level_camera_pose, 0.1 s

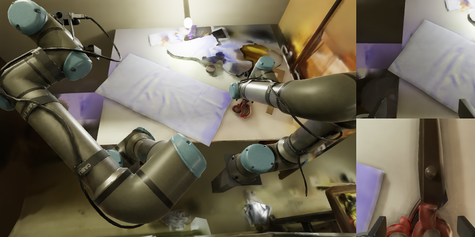R 387 943 606, 0 100 0, 98 0 -18, 87. L -367 537 550, -5 87 49, 100 3 6, 88. Camera 980, -1 89 46, 100 1 0
R597736402500600500598500482087 L408634387495587549600503506088

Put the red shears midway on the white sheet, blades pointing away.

R597741401500600500598500482084
